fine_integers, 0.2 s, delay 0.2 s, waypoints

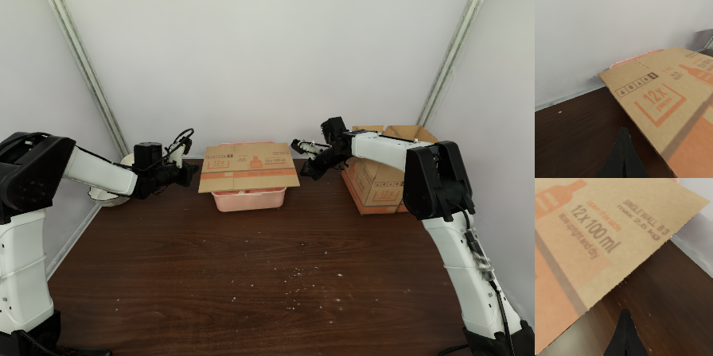R 553 -123 58, 36 55 -76, 83 -56 -1, 0. L 534 244 88, 81 -44 -38, -48 -88 1, 0. Camera -113 -14 582, 77 2 -64, 2 -100 0
55349,-12293,5801,-23565,-12492,-8694,0,53379,24379,8804,23292,-5820,15525,0

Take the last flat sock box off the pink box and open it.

55580,-11564,6631,-22974,-12611,-9157,0,53435,24368,8895,23302,-5787,15568,0
